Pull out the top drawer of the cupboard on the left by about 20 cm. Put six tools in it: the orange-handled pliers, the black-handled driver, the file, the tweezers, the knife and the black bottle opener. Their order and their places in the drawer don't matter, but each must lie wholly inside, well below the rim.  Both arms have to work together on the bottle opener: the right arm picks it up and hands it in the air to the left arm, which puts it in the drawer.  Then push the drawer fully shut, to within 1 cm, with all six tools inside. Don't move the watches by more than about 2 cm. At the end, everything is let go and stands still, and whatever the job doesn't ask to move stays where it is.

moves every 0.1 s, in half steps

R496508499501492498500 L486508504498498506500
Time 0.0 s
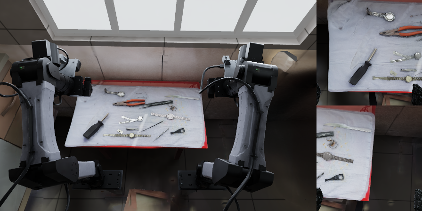C559 R565641350500590544600498502094 L429643352501590544600500498094

R492516498499486498500 L471516506497498512500
R484530497499472496494 L439536516491494524490
R475534499504460493494 L409550526489492536490
R465542498507442492491 L373566536485490552484
R457544498509430490494 L353572541484490562489
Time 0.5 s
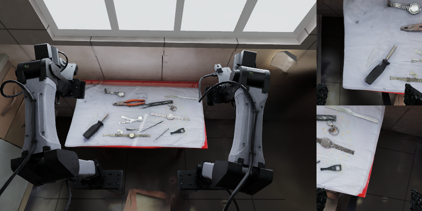C559 R562651348496593537598496520084 L417653354486593535599514502077

R450546500511422491492 L339570545484490568486
R449550502511418491495 L333566545485490573490
R448552501513416491492 L328560548487490573487
R448552501513416491494 L326554547487490575491
R448550501513416491491 L323550549487488575488
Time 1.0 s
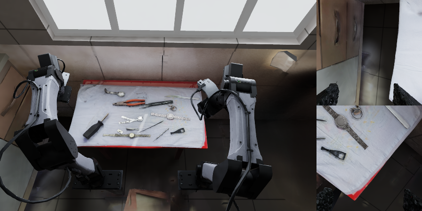C559 R555665346485594531578493562071 L388671360451585520587549503055

R448550501513416491494 L322546546487488575492
R450552500510416493492 L323544544488488576490
R450558500509416492494 L324540541488488576493
R450562500506418493492 L328532542489488574491
R449570498504418495494 L330524540490486572494
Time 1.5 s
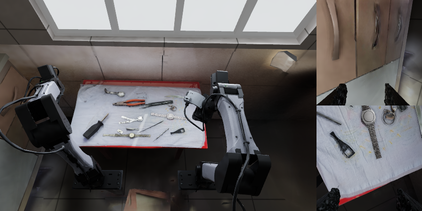C559 R547677345478595523538487591058 L358688367423563508563578498039

R449574496502418494492 L351512534491488566494
R452576494502418494494 L369502527493488560500
R452584494502420494492 L400482523498490549500
R456592494502424494495 L424470520501490540500
R464594494501436496495 L447458516506492531500
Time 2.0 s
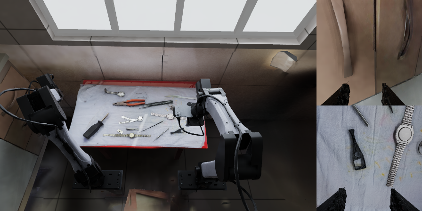C559 R539695343476597509492489599046 L340696371410543502543590492035

R471594498503448497500 L463452514507492525500
R483572501504466499500 L472458509507492519500
R489554503504478501500 L478468504504492514500
R493528504504488501500 L480474503503492511500
R494514500502492501500 L481478501504494509500
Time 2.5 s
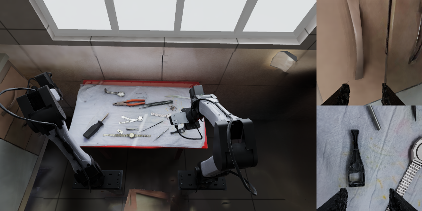C559 R537706344475597508475486596044 L338693372408538502538592494035

R495508494 L485482502504494507500
R495508488496494501500 L490488499503496505500
R496508484494496500500 L494496498
R496508484494496500500
R496508484494496500500
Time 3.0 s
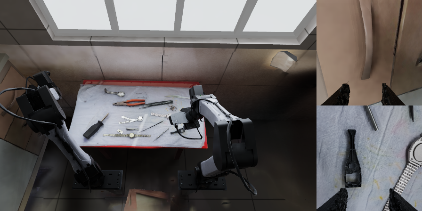C559 R536706345475596509474484595044 L336690372406534501534594497035

R498506487494498500500
R499504489
R498502491
R498500491
R500500492
R500500492
R500500494
R500500494
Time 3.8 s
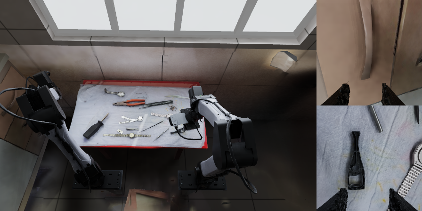C559 R536707344475597507473486595044 L336690372406534501534594497035

R499500496
hold
hold
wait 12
R501508502496500501500 L489506501
R503516505492500500500 L477512502
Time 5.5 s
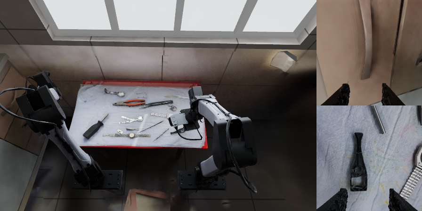C559 R536707343475597506473487595044 L336690372406534501534594497035

R502526501488500499500 L453520503
R502524499490500499500 L433518508
R502518501492500500500 L421508515505502504500
R502518501492500500500 L420500518507504504500
R500516500494498498500 L429496523509504505500
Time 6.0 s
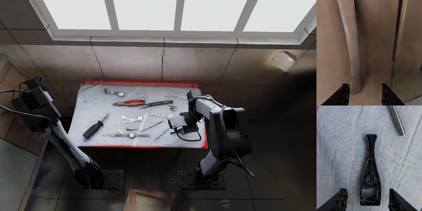C559 R536714340476597494473499596044 L323699369407537497537593494035

R500512500496498499500 L439496524509506505500
R501508502498500499500 L455494525507506504500
R503508503498500499500 L467490522507506504500
R504510501496500499500 L477486521507504506500
R501510502 L486484519507504504500
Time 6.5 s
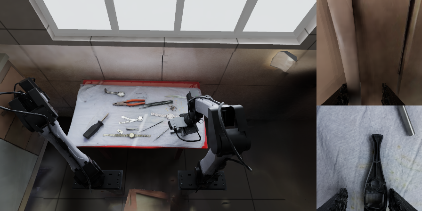C559 R536716339476597492473502596044 L316701370407537498537593494035

R501508502 L489482518507504504500
R503508503 L491482516507504504500
R503508503 L491482516507504504465
R503508503 L491482516507502504465
R501508502 L499500512501504498487
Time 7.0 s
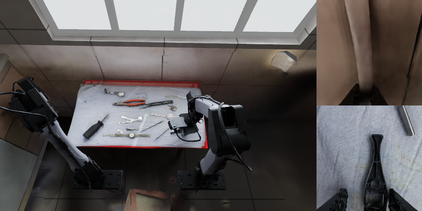C559 R536716339476597492473502596044 L315699371406535498535594495013

R501508502 L502502513502504499487
R501508502 L502502513502504499487
R503508503 L513502512
R503508503 L523502513
R503508503 L545502511
R503508503 L567502507
R501508502 L600502506
R501508502 L624502505
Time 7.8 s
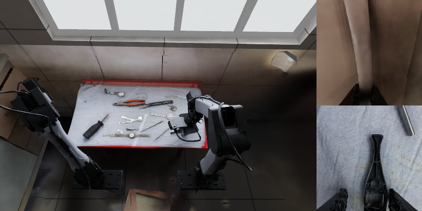C559 R536716339476597492473502596044 L320699371406534499534594495013

R501508502 L636502504
R503508503 L640500505
R503508503 L643500504
R503508503 L644498504
R503508503 L643498504
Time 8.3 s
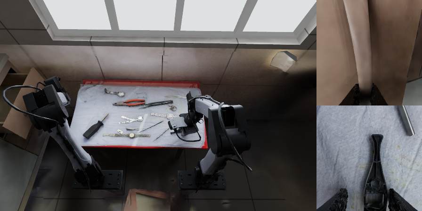C559 R536716339476597492473502596044 L345699371406533498533594494013

R501508502 L638496505
R501508502 L622496504505502497490
R501508502 L609496505506502495490
R503508503 L586494504507502496490
R503508503 L569494505507504496490
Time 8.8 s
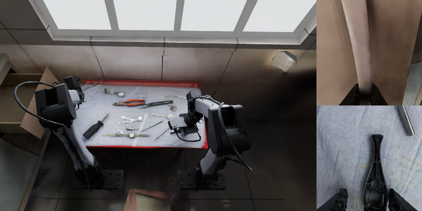C559 R536716339476597492473502596044 L362699370406533497533594493013

R503508503 L551494504507504496490
R501508502 L538494505507504496490
R501508502 L529494506507506496490
R503508503 L527494506507506496490
R503508503 L526492505507506496490
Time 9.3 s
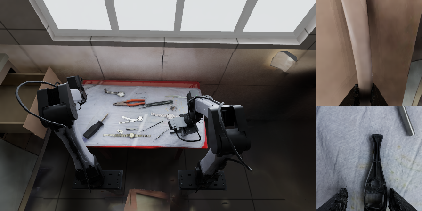C559 R536716339476597492473502596044 L365699370406533497533594493013

R503508503 L526492505507506496490
R501508502 L523494507507504496490
R501508502 L513492504507502498490
R503508503 L505492506507502498490
R503508503 L501492504507502498490
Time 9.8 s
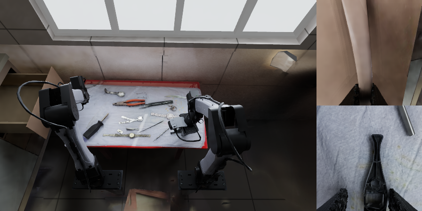C559 R536716339476597492473502596044 L368699370406533498533594493013

R503508503 L498492506506502500490
R501508502 L496492505
R501508502 L496492505
R503508503 L496492505
R503508503 L496492505
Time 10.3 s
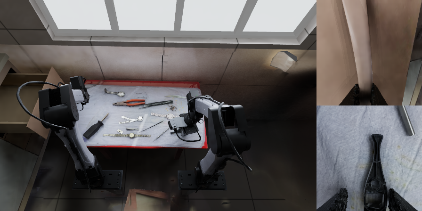C559 R536716339476597492473502596044 L368699370406535499535594494013

R503508503 L494492505
R501508502 L496494505
R501508502 L496494505
R503508503 L494494505
R503508503 L496494505
R503508503 L496494505
R501508502 L496494505
R501508502 L496494505
R503508503 L496494505
R503508503 L496494505
R503508503 L497494503
R501508502498500499460 L497494503504498501522
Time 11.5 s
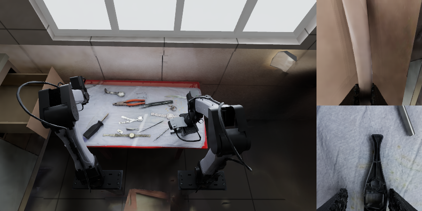C559 R536716339476597492473502596033 L368699371406535500535594494015

R501508502498500499460 L497494503504498501522
R504508501496500499477 L498494501502498501517
R504508501496500499478 L500504485485496500500
R504508501496500499478 L500514479479496500500
R504508501498498499478 L500514479479496500500
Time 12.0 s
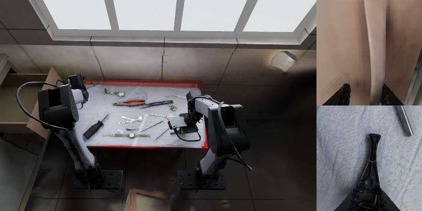C559 R536716339476597491473502596022 L368697374406534504534594504034

R504472501 L516508480479496500500
R502438501 L531502480479496500500
R501398502 L566490480484498491500
R500366508502500499490 L595480480486498483500
R484354512499514504490 L611468476490498464500
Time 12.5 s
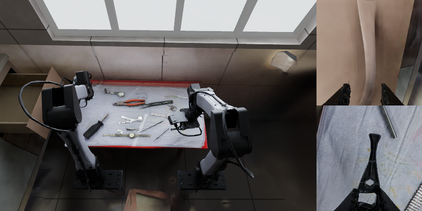C559 R536704342475597491473502596022 L378693377408539506539592502034

R471358508490528507490 L613468468493498446500
R448390508478546512490 L611480455489498430500
R430414511470560516490 L612496445485498421500
R418442516463570519490 L616506444483500416500
R414456525461576520490 L624508446481504413500
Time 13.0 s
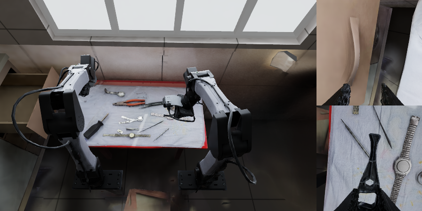C559 R525686347465593489499511599022 L397683379429569513570570510034

R411460533462580522490 L630504448483506414500
R409456540466582524490 L631498450485506415500
R409454549468582524490 L632494453486506413500
R406454558472582523490 L636490456486508413500
R403454568476582524490 L638488457488508413500
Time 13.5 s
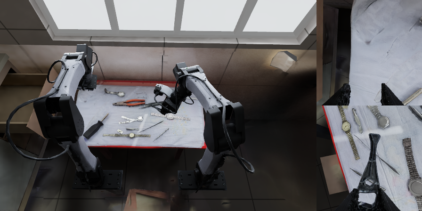C559 R509681350451586487540536584022 L417678380469593520595529509034

R402454574478582525490 L639484457488510411500
R400450579480584527490 L639478457490510412500
R398450585481584528490 L640472462493510410500
R398448585483584529490 L640468463495508411500
R398448587485582529490 L641464466495508409500
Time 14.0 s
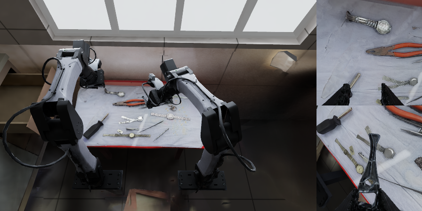C559 R492677356440580497569554548022 L439673379516596525598483504034

R399450581485582529490 L638462469496508412500
R402456578486582527490 L634464468495510411500
R415466569489576524490 L619474470494510421500
R429474565494570521490 L605480474495510432500
R450480558499558518490 L588484478495510444500
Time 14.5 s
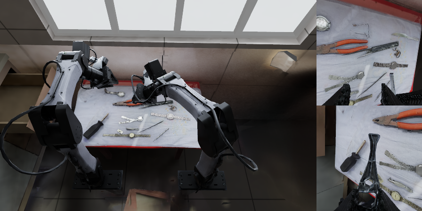C559 R476675360434575510575565509022 L457667378553580527583445502034

R463478556504546516490 L575484480496508451500
R476474553511532514490 L554490480496508463500
R484472549516522511490 L538496478493506473500
R487474544517516507490 L529502477493508481500
R488476540517512507490 L524504476490508485500
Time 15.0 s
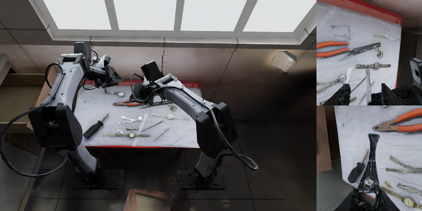C559 R474675362434574516574567496022 L463664379562572529576435500034

R487476538519510507490 L522508473489508486500
R487476538519508506490 L522508473489508486500
R488476534519506506490 L520510475491506489500
R488480526515504506490 L514506479492504491500
R490482520511502505490 L508502486495504496500
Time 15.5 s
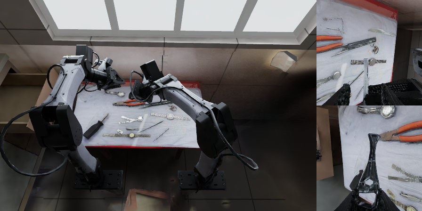C559 R473673366434572522573568497022 L465665377567570525572431500034

R494486513507500504490 L502498492
R496492505 L500498494
R498494501
R498496501
hold
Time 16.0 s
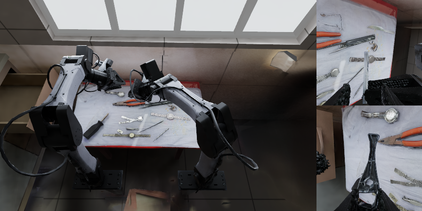C559 R473672367433571524572569498022 L466665375568570524571430501034

L499496504
L499496504
L499496504
L499496504
L499496504
L499498504
hold
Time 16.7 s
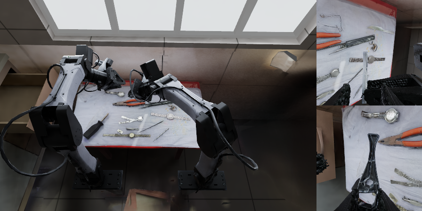C559 R473672367433571524572569498022 L466665376568570524572430500034

hold
hold
hold
hold
hold
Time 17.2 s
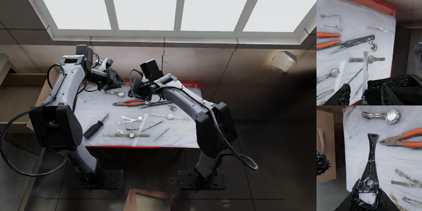C559 R472672367433570524572569499022 L466665376568570524572430500034

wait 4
L508510502
L515518504
L527532508
L533544514
L537556517500494500500
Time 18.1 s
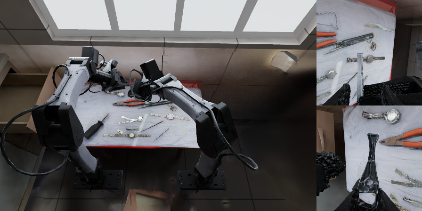C559 R472672367433570524572569499022 L471668375568570522572430499034

L535556523500492500500
L528548525502492501500
L519538526502492501500
L511532520500494500500
L504532514498494499500
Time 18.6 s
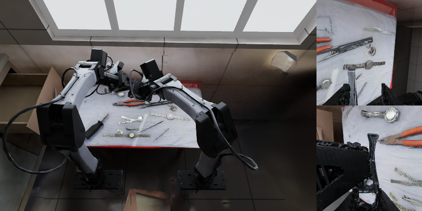C559 R473672367433571524572569498022 L476671378568569524572431498034

L500532508496494499500
L500532508496494499500
L500530506496496499500
L500528506
L498524506496498501466
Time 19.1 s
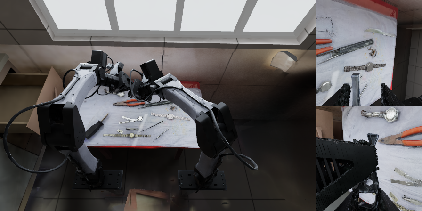C559 R473672367433571524573569498022 L476674378567570526572431499023

L499520504496498501466
L504512501497500497488
L509506498497502495495
L508506500497502497495
L506504500499502498495
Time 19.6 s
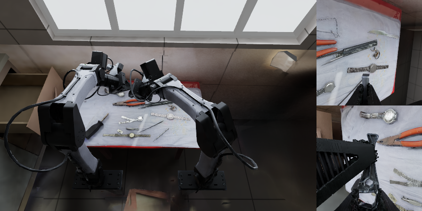C559 R473672367434571524573568497022 L475675379566570526573431500006

R497498497 L506502500
R497496497 L504502499
R497496497 L504502499
R497496497 L502502499
R495496496
R495496496
R495496496
R495496496
R495496496501498502523
R495496496501498502523
R497496497501498502518
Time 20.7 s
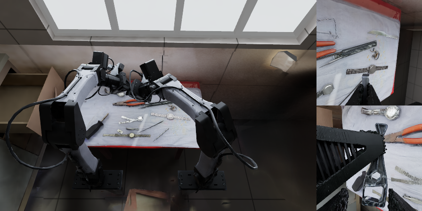C559 R472673366433571522572569498043 L476676379567570525572431500006

R504496507 L500496494
R511498514505506497500 L498494491
R511498514505506497500 L498494491
R521488508505506497500 L498494493
R530478505503506497500 L498496491
R554456493503506497500 L489484488
R578434483504504495500 L475474485
R617418471506504487500 L441458481500500508495
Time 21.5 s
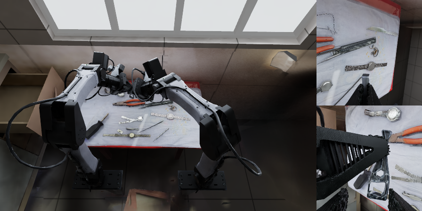C559 R477667366432569524571570501043 L476676377568570522572430502006

R641418460504504478500 L408438480504498516495
R660442453500504463500 L365428486509496534495
R668464446497504453500 L338436484512496551495
R675486442493504444500 L322456474507498569495
R682494438493504438500 L314472467502498580495
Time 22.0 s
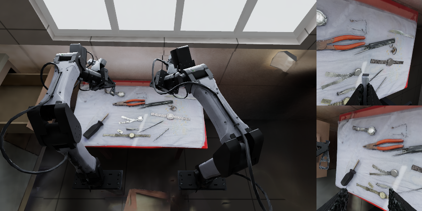C559 R504651364444575535581558506043 L452667376552581526584445503006

R683492434494504436500 L306480465500498585495
R685488431496504436500 L302484465498498587495
R683486428495504438500 L295486466497496589495
R682484426493504438500 L292482469497496589495
R673484427493502440500 L289478472497496591495
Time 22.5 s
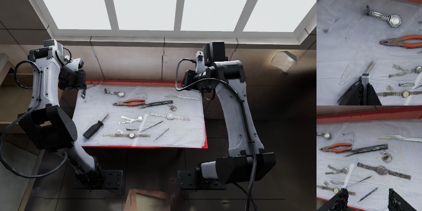C559 R537645360472585545596529504043 L419666371512596526599486505006

R665484427490502441500 L287472474497496591495
R641488429488500449500 L285466479499494591495
R619490433488500457500 L281462487500492592495
R587496438487498467500 L278462496502490586495
R563498441484500475500 L277466500499488581495
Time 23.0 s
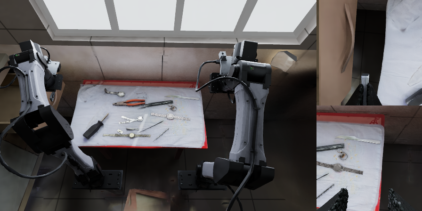C559 R561641356495587550600505503043 L386663367471593524596528507006

R536500448484500483500 L277476506496484572495
R522502454484502489500 L279486515494482563495
R515506456483502493500 L281490524494480557495
R513506456485504496500 L282482526499480554495
R513506456485506496500 L298506523501480548495
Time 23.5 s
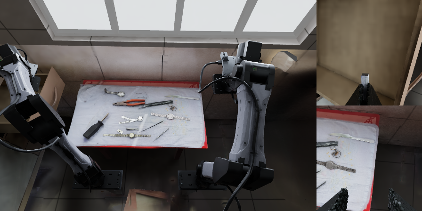C559 R563640355497587550600500506043 L352669370449584517586550511006

R510506457485508496500 L316536516498480541495
R507506460486506498500 L343574511497482532495
R504506466488504499500 L361594512499486527495
R501508473489504501500 L374598511502486523495
R499510483491502502500 L379602509502486523495
